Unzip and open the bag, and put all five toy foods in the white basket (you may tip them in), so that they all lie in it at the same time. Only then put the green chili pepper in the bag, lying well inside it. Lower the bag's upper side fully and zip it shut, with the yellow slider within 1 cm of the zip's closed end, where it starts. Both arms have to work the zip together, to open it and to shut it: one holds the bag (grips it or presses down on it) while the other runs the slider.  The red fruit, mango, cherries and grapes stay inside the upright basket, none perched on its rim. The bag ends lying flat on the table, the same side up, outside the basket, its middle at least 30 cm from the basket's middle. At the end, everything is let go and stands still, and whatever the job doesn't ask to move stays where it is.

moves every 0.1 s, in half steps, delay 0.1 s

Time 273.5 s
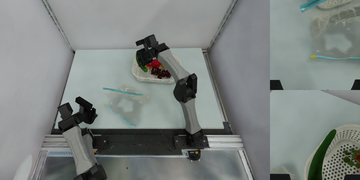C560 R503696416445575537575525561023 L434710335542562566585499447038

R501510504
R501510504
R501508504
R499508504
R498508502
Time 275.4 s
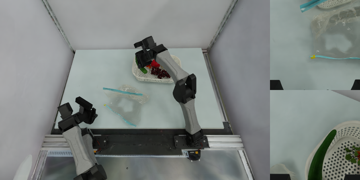C560 R501697412448577537576521562023 L434710335542562566585499447038

R496418431519488492490
R498422423518488490490
R499440437514490491490
R499440435514490491490
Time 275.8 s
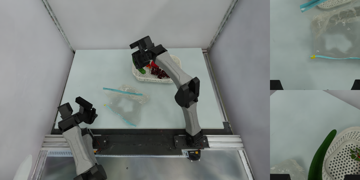C560 R497687404447575540572514568023 L434710335542562566585499447038

R502440432516490488490
R500432424518488486490
R499440439514490491490
R499434439517490492490
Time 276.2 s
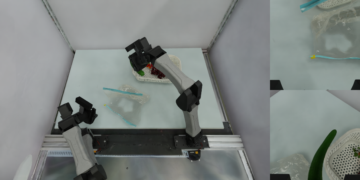C560 R495681395450576541569507572023 L434710335542562566585499447038

R499426439521490494490
R497412427523488493490
R489404417527486494490
R488406415527486494490
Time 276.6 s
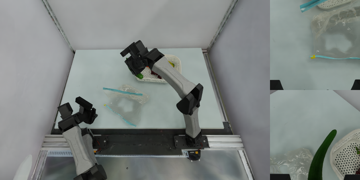C560 R491675384452577542564498577023 L434710335542562566585499447038

R493414418527488494490
R493428420527488492490 L492504500
R495438419529488490490 L482508500
R497444417526488488490 L478510501
